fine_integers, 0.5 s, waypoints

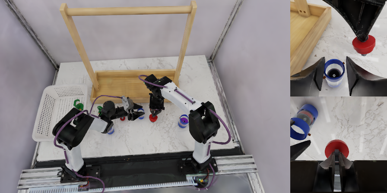R 277 -97 110, 4 11 -99, -13 -98 -11, 7. L 310 -28 96, 25 -97 -7, -97 -25 2, 39. Camera -105 -36 965, 50 -2 -87, -6 -100 -1
27712,-9719,10962,-30249,2079,-511,707,30963,-2784,9611,14605,-11103,13329,3877

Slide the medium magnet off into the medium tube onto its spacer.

27707,-9719,10960,-30250,2079,-509,0,31054,-2788,11178,14657,-11060,13390,4652
